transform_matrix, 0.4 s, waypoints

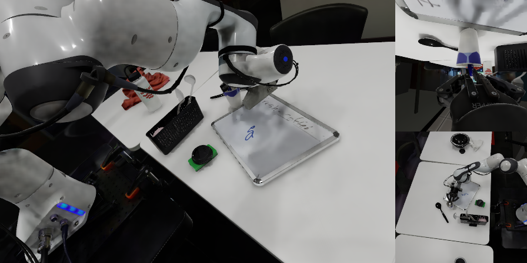R 677 -77 117, 26 86 -44, -96 29 0, 17. Camera 172 -594 508, 37 70 -61, 62 -68 -39
matrix: -0.131 -0.957 0.258 0.677 -0.422 0.289 0.859 -0.077 -0.897 0.004 -0.442 0.117; gripper: 0.017

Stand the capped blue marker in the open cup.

matrix: -0.134 -0.957 0.258 0.680 -0.416 0.290 0.862 -0.077 -0.899 0.008 -0.437 0.114; gripper: 0.000
